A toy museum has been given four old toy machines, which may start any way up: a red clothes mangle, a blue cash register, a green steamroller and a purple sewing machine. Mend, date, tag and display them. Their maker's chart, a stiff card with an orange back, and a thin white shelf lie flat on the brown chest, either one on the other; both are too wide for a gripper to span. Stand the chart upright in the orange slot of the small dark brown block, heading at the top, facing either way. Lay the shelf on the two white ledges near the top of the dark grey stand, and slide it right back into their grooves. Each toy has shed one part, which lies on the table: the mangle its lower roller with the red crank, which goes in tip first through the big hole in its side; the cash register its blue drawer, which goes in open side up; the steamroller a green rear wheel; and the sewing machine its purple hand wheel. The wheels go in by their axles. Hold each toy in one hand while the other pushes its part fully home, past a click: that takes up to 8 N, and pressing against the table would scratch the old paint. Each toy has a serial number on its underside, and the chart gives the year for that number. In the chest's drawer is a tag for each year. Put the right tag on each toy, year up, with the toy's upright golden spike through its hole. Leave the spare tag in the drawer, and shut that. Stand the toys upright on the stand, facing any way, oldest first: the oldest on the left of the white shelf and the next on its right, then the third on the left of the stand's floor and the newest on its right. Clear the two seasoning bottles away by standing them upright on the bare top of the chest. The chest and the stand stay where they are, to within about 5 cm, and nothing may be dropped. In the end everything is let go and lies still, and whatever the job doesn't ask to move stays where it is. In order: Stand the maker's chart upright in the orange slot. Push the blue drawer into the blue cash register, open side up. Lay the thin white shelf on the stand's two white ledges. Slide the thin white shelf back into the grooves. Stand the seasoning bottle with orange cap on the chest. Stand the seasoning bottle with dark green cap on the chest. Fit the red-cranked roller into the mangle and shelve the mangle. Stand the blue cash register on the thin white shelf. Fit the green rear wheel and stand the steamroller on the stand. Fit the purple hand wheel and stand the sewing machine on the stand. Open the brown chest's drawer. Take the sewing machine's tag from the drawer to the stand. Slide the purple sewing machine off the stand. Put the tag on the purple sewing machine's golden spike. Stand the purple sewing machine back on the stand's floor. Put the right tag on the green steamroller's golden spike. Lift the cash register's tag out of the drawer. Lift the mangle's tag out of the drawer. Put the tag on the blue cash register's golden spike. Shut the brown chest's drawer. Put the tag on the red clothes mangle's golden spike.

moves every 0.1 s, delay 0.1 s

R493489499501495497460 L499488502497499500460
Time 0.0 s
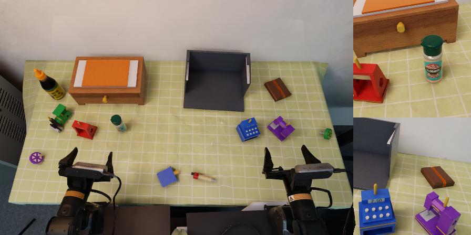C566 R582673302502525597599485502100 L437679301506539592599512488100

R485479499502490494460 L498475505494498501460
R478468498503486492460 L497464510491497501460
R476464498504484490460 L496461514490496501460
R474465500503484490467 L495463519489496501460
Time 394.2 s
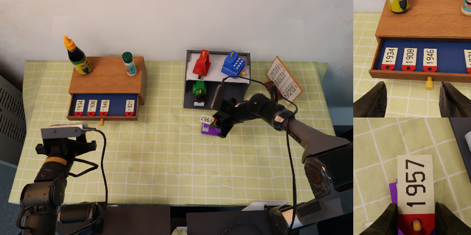C566 R533698333456588518535498594029 L429657311491556582600505507041

hold
R500500499500500500514
R500500499500500500513
R500500500500500500511
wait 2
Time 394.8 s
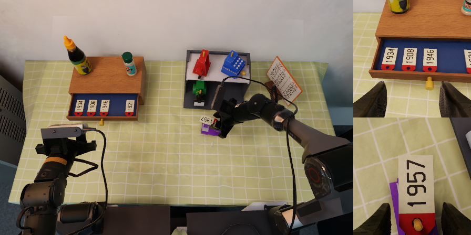C566 R533698333456588518535498594041 L429657311491556582600505507041

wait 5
R505488498
R511476495
R505466489501503502500
R499462484501505503500
R489465480501508504540
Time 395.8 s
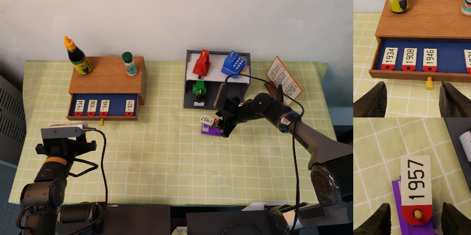C566 R534691332455587521537497593041 L429657311491556582600505507041

R482469475500509505540
R476474474500510508540
R474476477501510510525
R469479485502510512512
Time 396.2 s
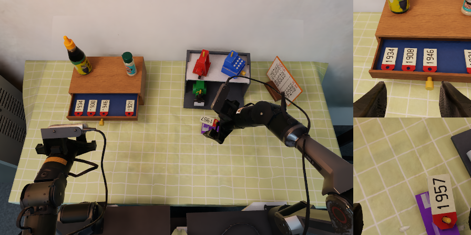C566 R527681325451584525546500589091 L429657311491556582600505507041

R465481490502510515500
R461485496502511516500
R459488499502512517500
R461493501502516516500
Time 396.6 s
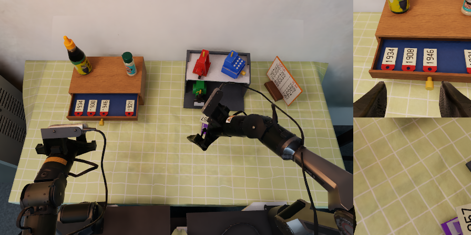C566 R515676321442575532555506584098 L429657311491556582600505507041

R465500501500519515500
R471506500499521513500
R476509499499522512500
R482509497499522511500
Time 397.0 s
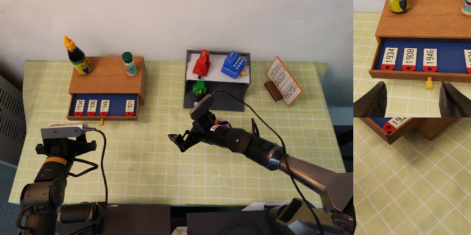C566 R502676321438565545568515571098 L429657311491556582600505507041

R485508495500522512500
R494510493502522510500
R501512492503522506500
R514517491502524501500
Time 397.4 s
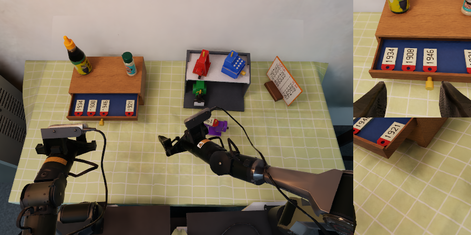C566 R497679318444558559581524553098 L429657311491556582600505507041

R524520490501525498500
R533522489502524493500
R537521488503522490500
R540522490503520488500
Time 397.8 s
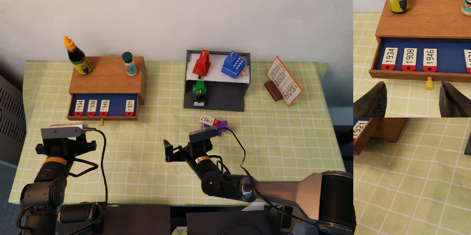C566 R504686314463558573593522530098 L429657311491556582600505507041

R541522491503519488500
R540524497504519489500
R538526501504519490500
R535527507506519493500
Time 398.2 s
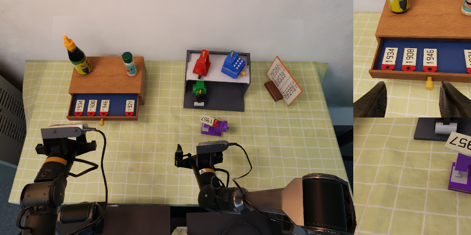C566 R517693311487559580599509509098 L429657311491556582600505507041

R532526510507517495500
R522518508506512497500
R518514509505509498500
R516512510505507498500
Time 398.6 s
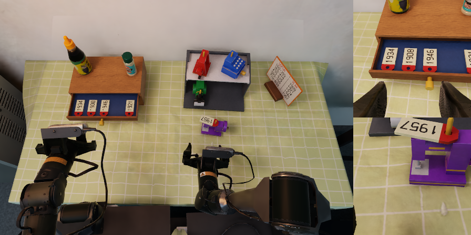C566 R526701312505555583600504492098 L429657311491556582600505507041

R516512511505506498500
R514510510505505499500
R509506508504503499500
R506504509503501499500
